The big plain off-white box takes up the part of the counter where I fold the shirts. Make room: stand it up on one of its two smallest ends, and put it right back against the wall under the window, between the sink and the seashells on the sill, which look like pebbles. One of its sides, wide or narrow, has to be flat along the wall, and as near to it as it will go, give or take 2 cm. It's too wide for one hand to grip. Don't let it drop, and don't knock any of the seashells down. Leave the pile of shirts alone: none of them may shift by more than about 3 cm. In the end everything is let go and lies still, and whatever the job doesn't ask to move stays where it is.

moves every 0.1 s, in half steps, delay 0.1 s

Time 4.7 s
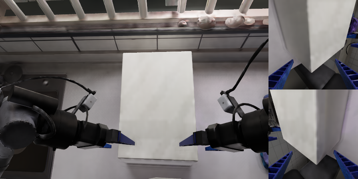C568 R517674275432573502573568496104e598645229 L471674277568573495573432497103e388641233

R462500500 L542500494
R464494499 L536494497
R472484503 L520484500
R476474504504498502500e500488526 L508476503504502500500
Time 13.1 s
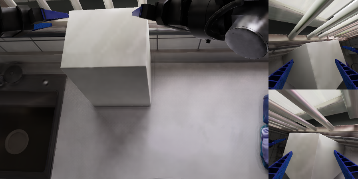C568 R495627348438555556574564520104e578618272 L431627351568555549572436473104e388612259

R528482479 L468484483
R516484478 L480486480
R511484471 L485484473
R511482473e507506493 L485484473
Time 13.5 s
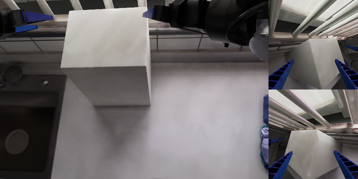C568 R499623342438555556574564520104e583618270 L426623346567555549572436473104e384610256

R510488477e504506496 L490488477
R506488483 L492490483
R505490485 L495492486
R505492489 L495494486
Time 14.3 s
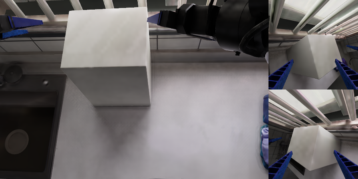C568 R501620337438555556574564520104e586618268 L423620341567555549572436473104e381608252

R503496492 L497496492
R502498496 L499498494
hold
hold
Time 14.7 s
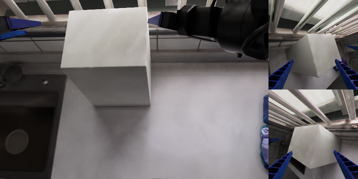C568 R502620336438555556574564520104e586618268 L423619340567555549572436473104e381608251

hold
hold
hold
hold
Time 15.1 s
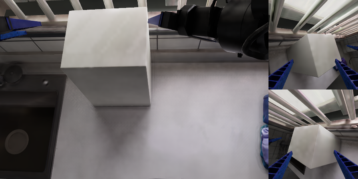C568 R502619336438555556574564520104e586618268 L423619340567555549572436473104e381608251

hold
hold
hold
hold
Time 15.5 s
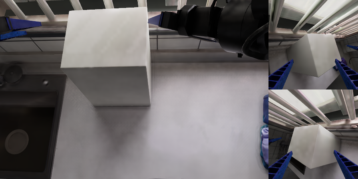C568 R502619336438555556574564520104e587618268 L423619340568555549572436473104e381608251

hold
hold
hold
hold
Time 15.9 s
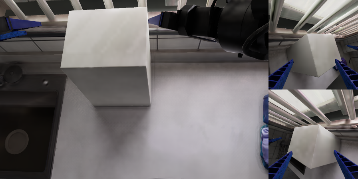C568 R502619336438555556574564520104e587618268 L423619340568555549572436473104e381608251

done
